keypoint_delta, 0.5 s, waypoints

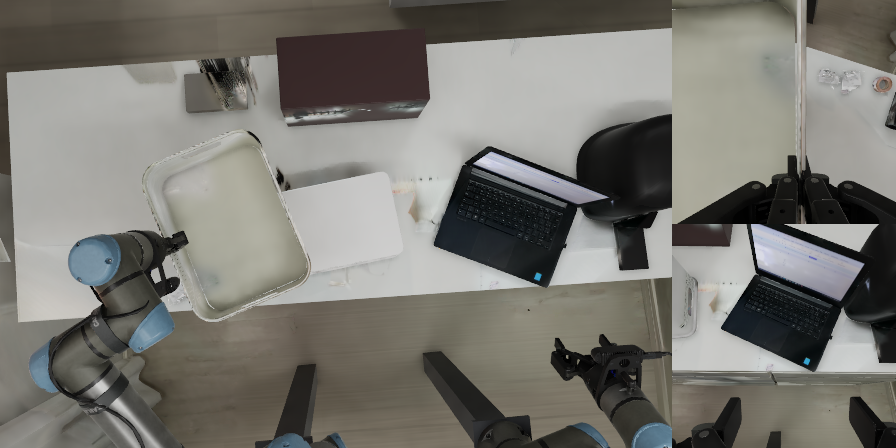R 508 1146 -198, -2 89 45, 100 -2 8, 88. L -339 1138 -8, 9 100 3, -92 10 -39, 4. Camera 1552, 0 100 4, 100 0 0

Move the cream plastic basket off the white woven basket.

L425607526502500503482501515
